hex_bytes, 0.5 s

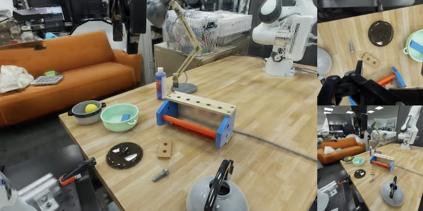R -80 84 430, -16 98 7, -46 -14 87, 88. Camera 446, -2 48 88, 100 5 0

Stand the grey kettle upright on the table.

71A60292C8527D36E779F
